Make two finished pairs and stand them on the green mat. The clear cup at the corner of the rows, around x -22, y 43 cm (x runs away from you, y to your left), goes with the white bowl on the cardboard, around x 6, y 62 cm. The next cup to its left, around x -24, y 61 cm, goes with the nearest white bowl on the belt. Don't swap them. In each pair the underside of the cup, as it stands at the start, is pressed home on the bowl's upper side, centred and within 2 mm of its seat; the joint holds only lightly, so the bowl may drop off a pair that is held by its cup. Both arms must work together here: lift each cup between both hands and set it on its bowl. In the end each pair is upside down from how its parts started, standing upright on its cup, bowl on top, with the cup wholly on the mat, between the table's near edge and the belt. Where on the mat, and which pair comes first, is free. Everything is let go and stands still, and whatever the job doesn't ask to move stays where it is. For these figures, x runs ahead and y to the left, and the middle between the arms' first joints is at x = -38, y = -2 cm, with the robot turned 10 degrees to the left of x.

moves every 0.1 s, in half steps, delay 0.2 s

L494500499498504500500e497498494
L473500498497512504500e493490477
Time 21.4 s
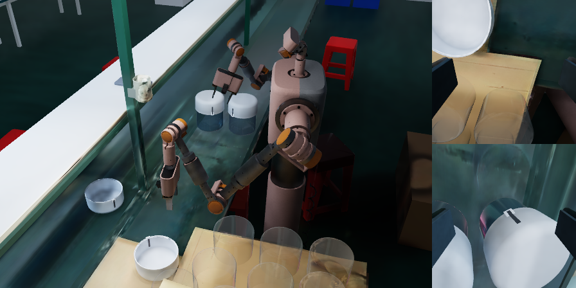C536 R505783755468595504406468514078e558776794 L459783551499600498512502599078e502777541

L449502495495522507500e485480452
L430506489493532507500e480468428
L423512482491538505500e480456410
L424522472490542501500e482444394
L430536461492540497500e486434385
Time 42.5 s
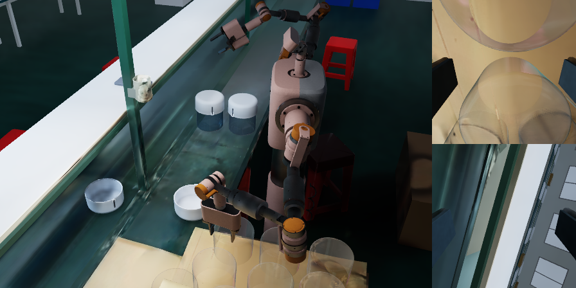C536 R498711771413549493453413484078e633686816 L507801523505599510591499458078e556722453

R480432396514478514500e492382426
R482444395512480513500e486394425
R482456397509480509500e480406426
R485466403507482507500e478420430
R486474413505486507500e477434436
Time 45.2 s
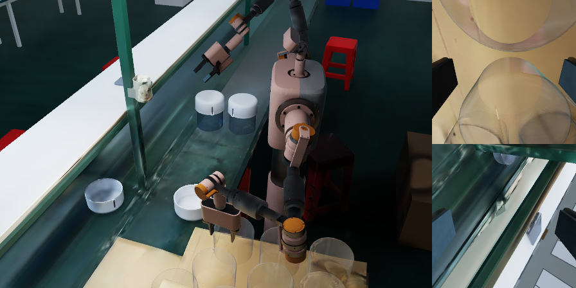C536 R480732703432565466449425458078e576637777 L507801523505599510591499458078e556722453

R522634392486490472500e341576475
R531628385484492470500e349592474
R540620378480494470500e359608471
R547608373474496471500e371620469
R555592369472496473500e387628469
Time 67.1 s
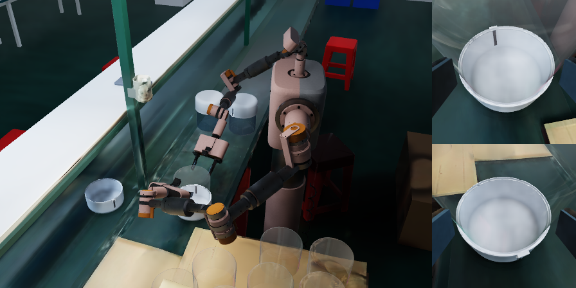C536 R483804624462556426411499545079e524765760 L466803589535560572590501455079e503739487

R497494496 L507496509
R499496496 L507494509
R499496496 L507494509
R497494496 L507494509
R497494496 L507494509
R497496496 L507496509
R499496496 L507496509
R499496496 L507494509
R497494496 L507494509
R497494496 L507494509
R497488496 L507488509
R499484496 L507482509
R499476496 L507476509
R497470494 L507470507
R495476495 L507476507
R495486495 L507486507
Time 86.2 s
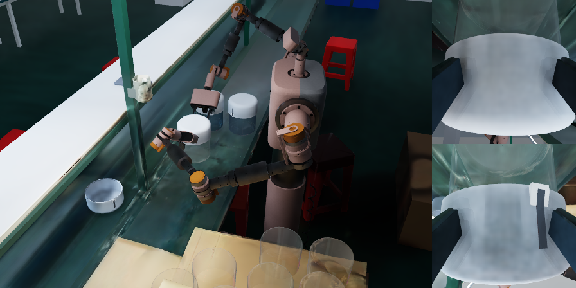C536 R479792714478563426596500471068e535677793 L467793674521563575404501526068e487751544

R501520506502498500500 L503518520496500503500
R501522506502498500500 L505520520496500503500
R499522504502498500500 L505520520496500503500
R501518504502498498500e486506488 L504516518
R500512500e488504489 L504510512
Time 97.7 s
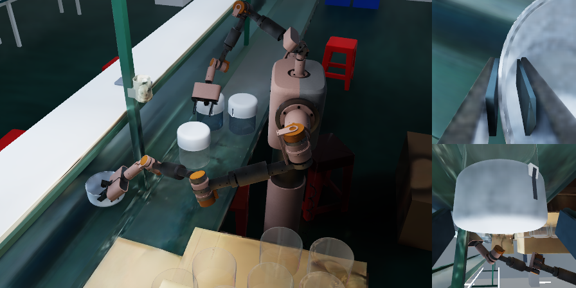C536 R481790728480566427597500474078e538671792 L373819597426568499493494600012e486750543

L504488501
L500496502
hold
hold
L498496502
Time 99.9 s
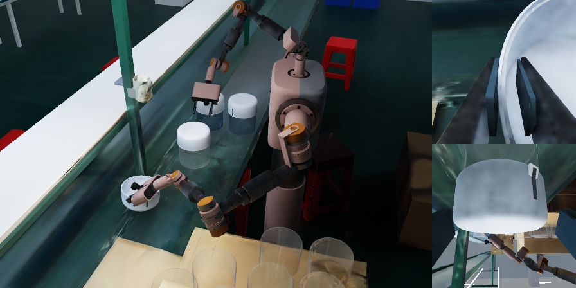C536 R481790728480566427597500474078e538671792 L407815590427564525535503594012e497742498

L517504508498510498490e503494492
L565514521496532497490e514486468
L628526535495554493490e528476442
L679528540497570490490e542470426
L703516537503570490490e548470425
L687500527507558491490e546474435
L627494515507536493490e533482457
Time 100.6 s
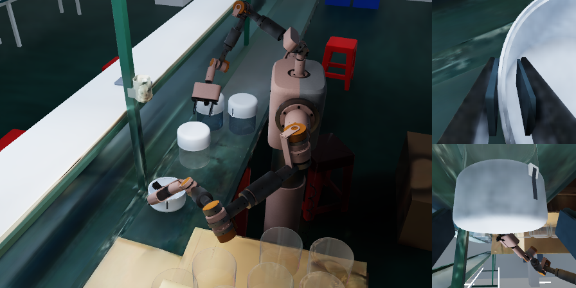C536 R481790728480566427597500474078e538671792 L436820598447568551571503570012e501738489

L553496503503514496490e514492482
L508498499
hold
hold
hold
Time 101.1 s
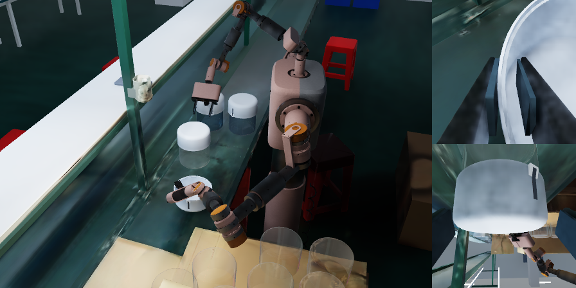C536 R481790728480566427597500474078e538671792 L457819601462568563585498553012e507735481

hold
L502512500
L500524500
L502532500
L502530502
L502530500
L500530500
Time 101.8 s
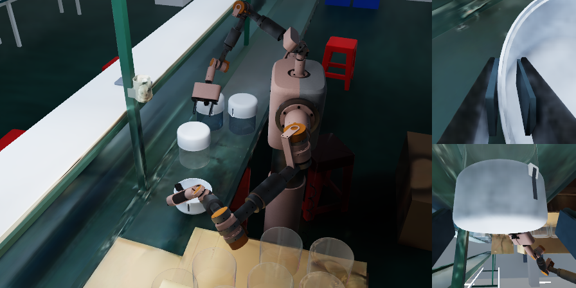C536 R481790728480566427597500474078e538671792 L456824600462568563585498553012e508739482

L500530500
L500528502
L502524502
L502520500
L502516500
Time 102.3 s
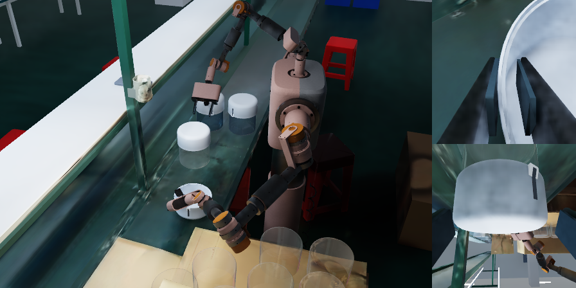C536 R481790728480566427597500474078e538671792 L456830601462568563585498553012e509744483

L502514502
L502510500500500500529
L504508501500500500529
L504506499500500500516
hold
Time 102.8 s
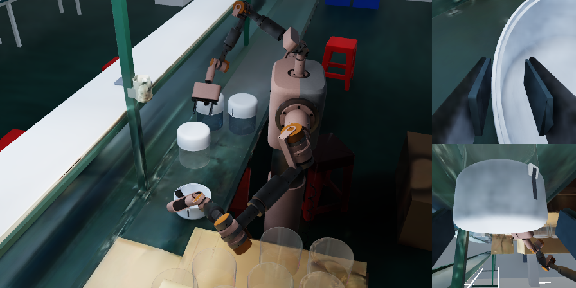C536 R481790728480566427597500474078e538671792 L457832601462567564585498553032e510746483

hold
hold
L503492496
L505480491
L505478489
L507478489
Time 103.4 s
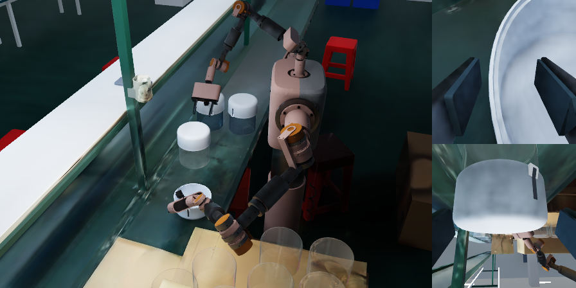C536 R481790728480566427597500474078e538671792 L457831601462567564585498553040e511745482

L506476487
L507474489
L507472489
L505476489
L503476492
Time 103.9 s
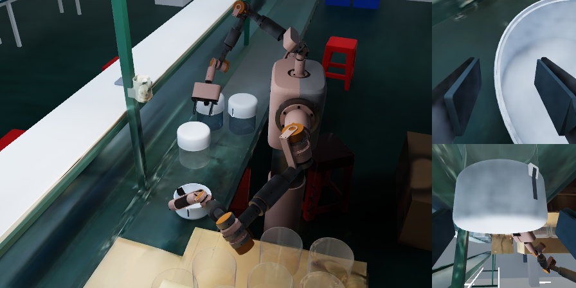C536 R481790728480566427597500474078e538671792 L459825598462567564585498553040e511741479

L503474494
L503470494
L503470494
L501474496
L500474498500500500466
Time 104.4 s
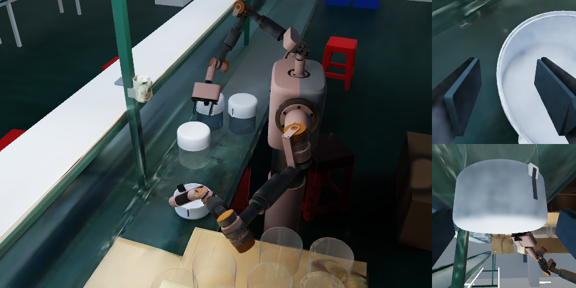C536 R481790728480566427597500474078e538671792 L460819596462567564585498553040e512736477

L500472498500500500466
L500476498500500500485
L500488500
hold
hold
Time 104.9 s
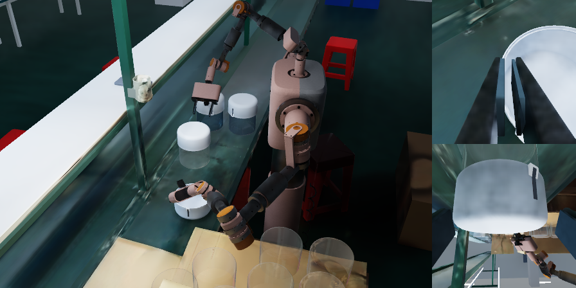C536 R481790728480566427597500474078e538671792 L460813596462567564585498553003e512731475

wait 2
L498496500e502498498
L490484501503502506500e505496495
L478466503508506511500e511494488
L470450500510510517500e518492483
L465434497511512523500e523490479
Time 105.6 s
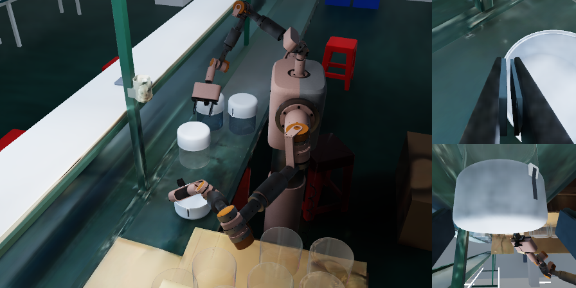C536 R481790728480566427597500474078e538671792 L459810597462564566586499551003e513730474

L467424494512516527500e529490476
L470418488512518529500e533488473
L479418479510522531500e538488471
L490424469505526534500e542486470
L501432460498528531500e546486470
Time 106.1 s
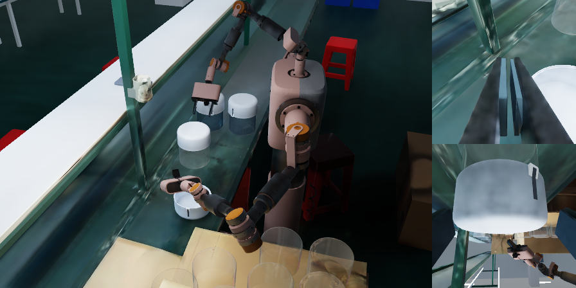C536 R481790728480566427597500474078e538671792 L452790595460547579592516537003e521727468

L513446446492530529500e550486469
L521468429482534533500e556488468
L527488416479532525500e559490470
L532508397470530520500e561490472
L536526378463526513500e563490473
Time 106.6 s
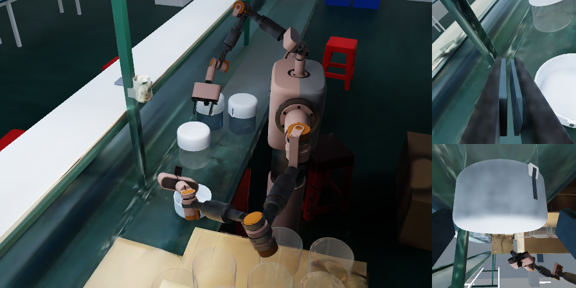C536 R481790728480566427597500474078e538671792 L456779583472544585592539511003e532724461

L538538360459522510500e564492477
L537548344456518504500e566494479
L540552329453512496500e564498481
L542550319453506492500e563498485
L550546314452502488500e561498488
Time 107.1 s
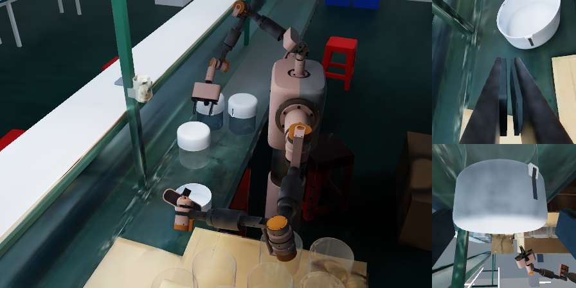C536 R481790728480566427597500474078e538671792 L467788549486570570587543475003e547722456

L554538317456496486500e557500490
L555526325458492486500e554502493
L559518337461490483500e548502496
L557510355467490482500e540502497
L554504378474488483500e534502497
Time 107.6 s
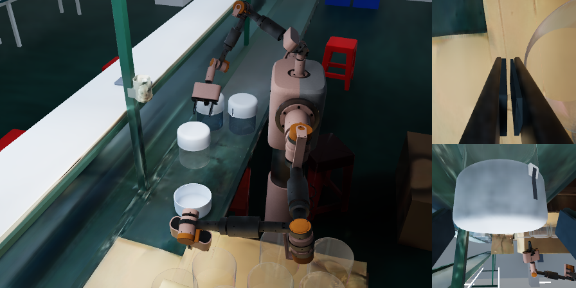C536 R481790728480566427597500474078e538671792 L482799500498594534591516463003e562722453

L547500403478490487500e528502498
L535498431485492490500e522502499
L521498461491494495500e512502500
L508498485e506500499
L501500496
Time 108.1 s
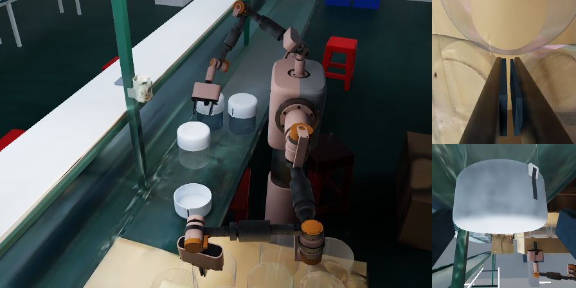C536 R481790728480566427597500474078e538671792 L492799478506598517595500469003e568723452

hold
hold
hold
R497496490498504500500e503502504
R486482468492510499500e502500502
R475464437487518496500e501494496
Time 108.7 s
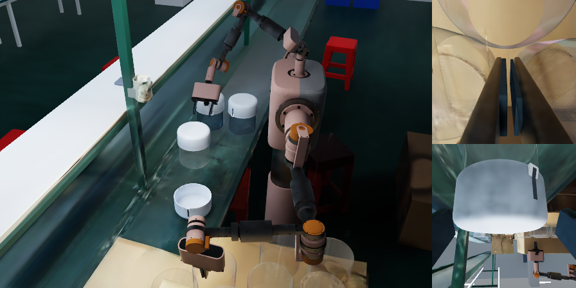C536 R481790727480566427596500474078e538671792 L493799477506598517595500469003e569723452

R472448411483526490500e501488492
R480438394480530485500e502486488
R494436384479530479500e502484486
R514440381480528472500e502482486
R537448386484524468500e502482484
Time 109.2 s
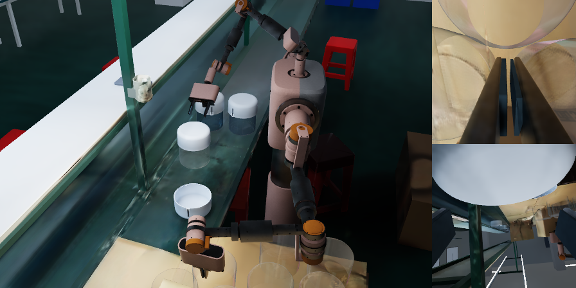C536 R475779708470558425588486454078e539669791 L493799477506598517595500469003e569723452

R557456396487518465500e502482484
R571466410491514465500e502484486
R573476428496510470500e502486488
R563484447497506476500e501488490
R542490468498502484500e501494494
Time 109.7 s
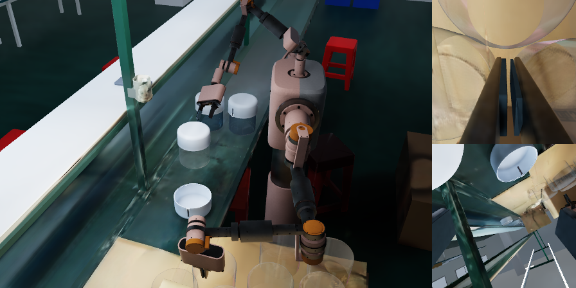C536 R487768683472559424569457442078e539665787 L493799477506598517595500469003e569723452

R518496487499500494500e500498498
R504500497
hold
hold
hold
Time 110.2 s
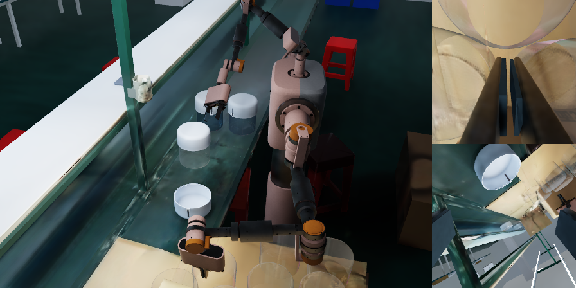C536 R494767678476560424564450441078e539664786 L493799477506598517595500469003e569723452

R499502496500500498500e496502497
R500510482495502491500e481514492
R501522462490506483500e462534487
R502536441484510474500e445556481
R506544423477514463500e432578475
R510550406472516457500e425598468
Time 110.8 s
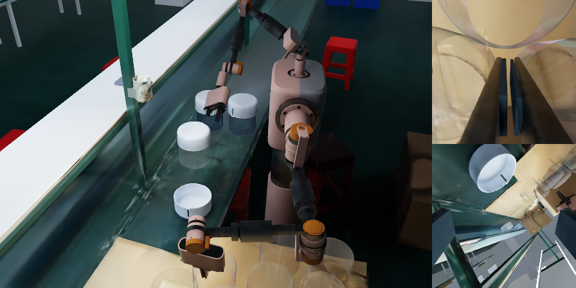C536 R494770672479558421557442442078e534669784 L493799477506598517595500469003e569723452

R514556393469520450500e424620462
R520560380468524440500e427640453
R525564371465526434500e436656446
R530564365464530430500e452670440
R534564366466532426500e469680436
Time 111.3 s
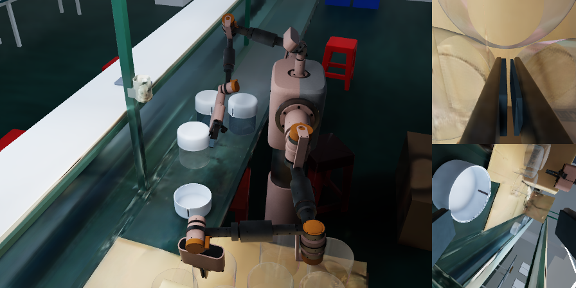C536 R498785643487541410507410458078e516701773 L493799477506598517595500469003e569723452

R541560367467536418500e491684433
R543560373468536415500e510684428
R548558380470536413500e530678425
R552558390474534415500e549666427
R555554400479532416500e561650427
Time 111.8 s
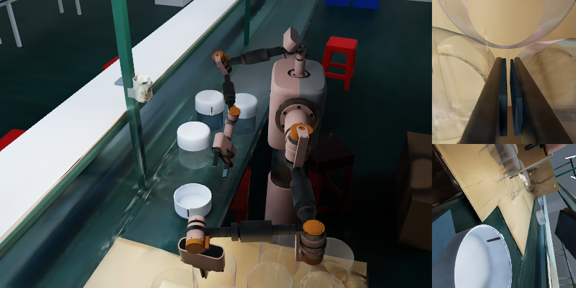C536 R506799614481527406442419488078e512740758 L493799477506598517595500469003e569723452

R554548410481530422500e569630430
R552544422484526427500e570610436
R550538435487522435500e567590445
R543528448491518447500e561568456
R533518461493512461500e546548468
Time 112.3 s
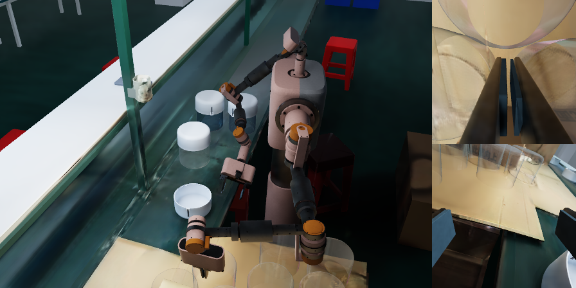C536 R518812591475527407405475519078e527774742 L493799477506598517595500469003e569723452

R519510477495506476500e528526480
R507506493499502492500e511510492
hold
hold
hold
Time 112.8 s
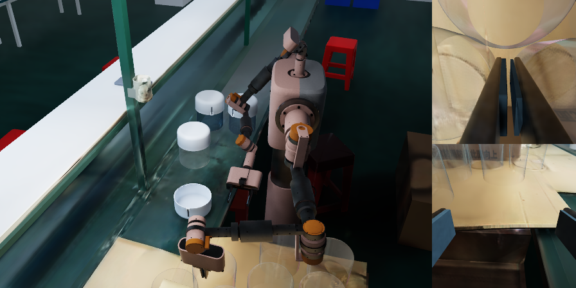C536 R524815585474529408404499527078e535783736 L493799477506598517595500469003e569723452

hold
L500508498500500500496
L500516498
L499524496
L499528496
L500528498
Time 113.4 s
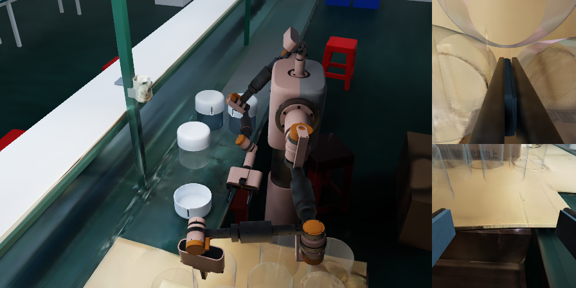C536 R524815585474529408404499527078e535783736 L492801477505598517595500469000e569723452

L500528500
L500528500
L502526500
L502528500
L502530500
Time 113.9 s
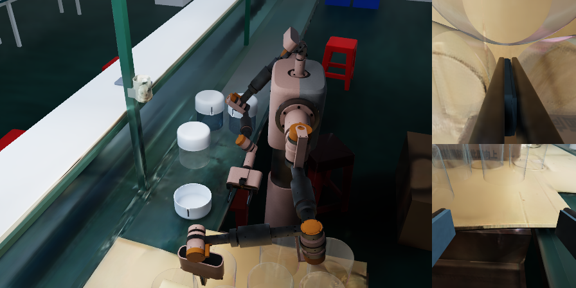C536 R524815585474529408404499527078e535783736 L492808476505598517595500469000e568722452

L500528500
L503514506
L503502510
L504498512
L504498512
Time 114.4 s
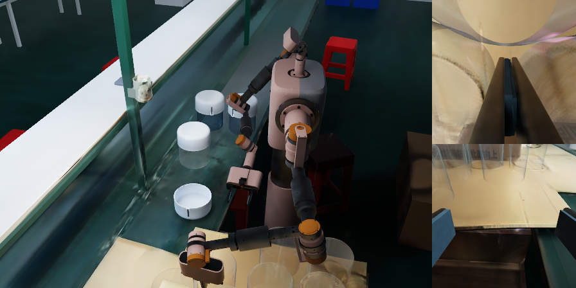C536 R524816585474529408404499527078e535783736 L492813477506598517595500469000e567722452

L506498517
L509498523
L509500525
L509500525
L506500517
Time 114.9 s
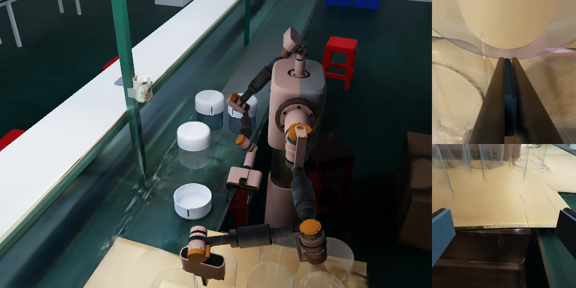C536 R524816585474529408404499527078e535783736 L493813481505599516595500469000e568722452

L506500517
L506500517
L506500517
L506500515
L506500515
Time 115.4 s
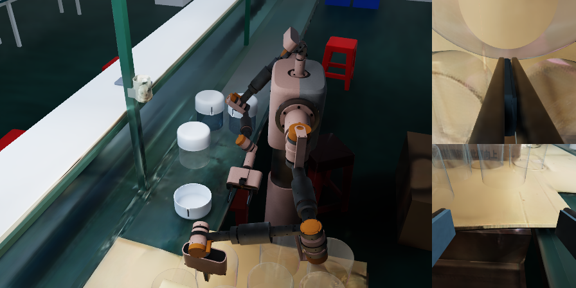C536 R524815585474529408404499527078e535783736 L495813485505599516595500469000e568722452

L506500515
L506500513
L506500513
L504500512
L504500512
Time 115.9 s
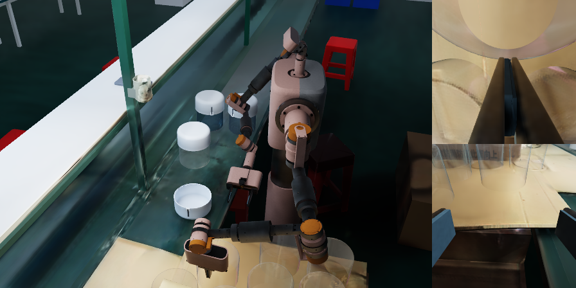C536 R524815585474529408404499527078e535783736 L496813489505599516595500469000e569722452

L503500510
L503500508
L503500508
L503500508
L503500508
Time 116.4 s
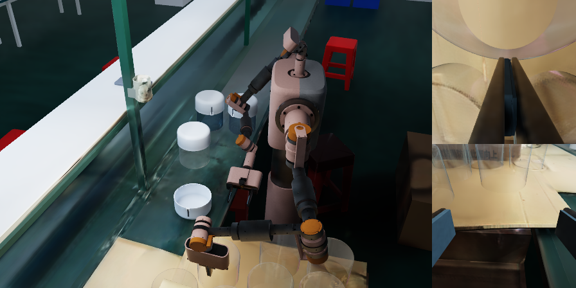C536 R524815585474529408404499527078e535783736 L496812490505599516595500469000e569722452

L505500507
L503500506
L503500506
L503500506
L503500508
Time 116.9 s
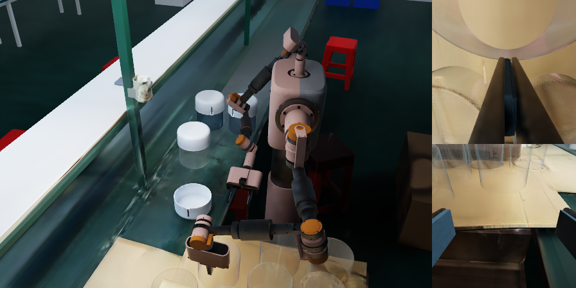C536 R524815585474529408404499527078e535783736 L497812491505599516595500469000e569722452

L503500506
L503500506
L503500506
L503500508
L503500508
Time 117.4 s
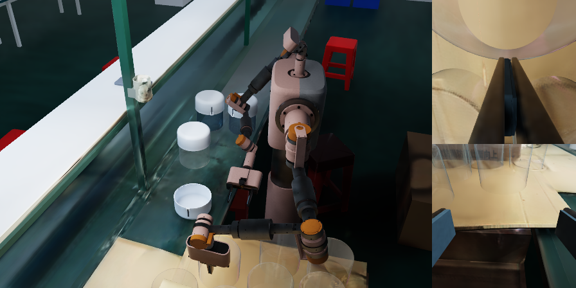C536 R524815585474529408404499527078e535783736 L497812493505598516595500469000e569722452

L503500504
hold
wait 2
L499504494500500500517
L498506484500500500517
L500506486500500498524
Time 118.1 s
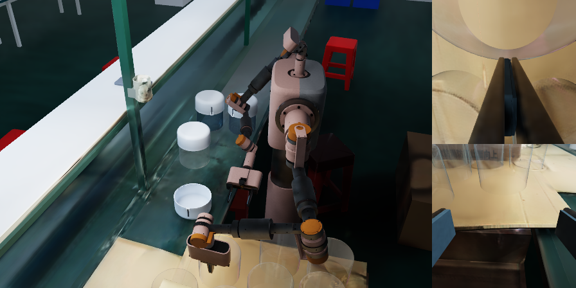C536 R524815585474529408404499527078e535783736 L497812493505598517595500469005e569722452

L499502494500498500517
L500500498502498500522
L500500500502498500518
L502502498502498500522
L502502498502498500517
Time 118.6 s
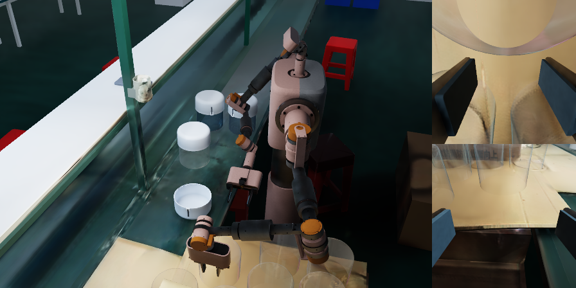C536 R524815585474529408404499527078e535783736 L498813492506598518595500470051e569722452

L502510500502498500514
Re510508501 L502516502502498500510
Re510510501 L504518501
L502518502502498498500
L502518500
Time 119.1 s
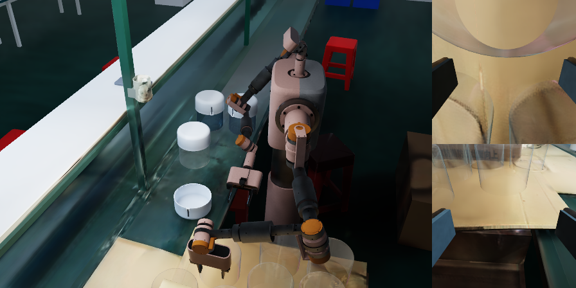C536 R524815585474529408404499526078e536784735 L498815492506598519596500471078e569722452

L500518500
L503510508
L504504516
L504498516
L504496512
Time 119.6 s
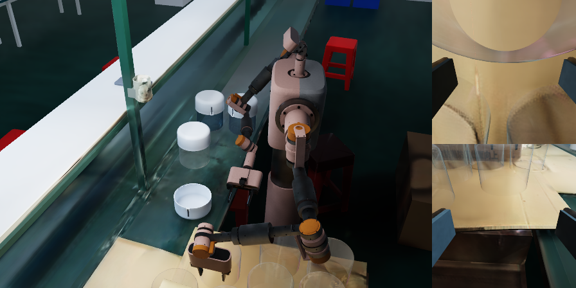C536 R524815584474529408404499527078e536784735 L499819493506598520596499472078e568722452

L504494514
L504494518
L505496522
L505498524
L508498527506500499500
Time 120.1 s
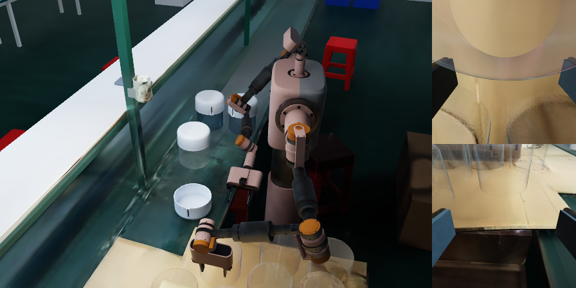C536 R524815584474529408404499527078e537784736 L500818497507598520596499472078e568722452

Re510508501 L508500529510500499500
Re510508501 L507500523508498499500
L507500523508500497500
L508500527510500497500
L507500525510500497500
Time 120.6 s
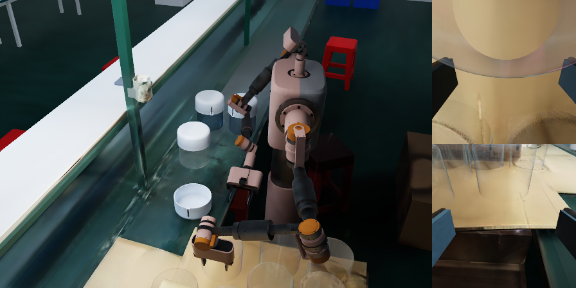C536 R524815585474529408404499527078e537785736 L502818503507597525596500472078e568722452

L507500525510500497500
L508500527510500499500
L507500523508498499500
L507500525508498497500
L508500527510500497500
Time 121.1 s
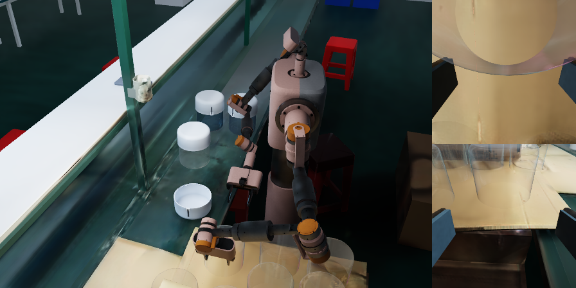C536 R524815585474529408404499527078e538785736 L504818511509594533596500472078e567722452

L505500524510500497500
L507500523510500497500
L508500527510500497500
L507500525508498497500
R499502496e510508497 L507500525508500499500
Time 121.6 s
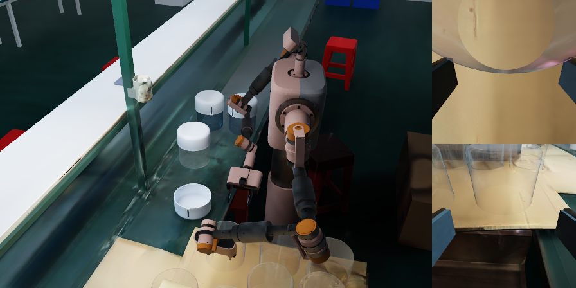C536 R524815585474529408404499527078e538785736 L505818516512591540596500472078e566722452

R499504494e511510494 L508500527510500499500
R499504494 L507500525510500497500
R499506492 L507500525510500497500
R496510488 L508500527510500497500
R498510488 L507500523508498497500
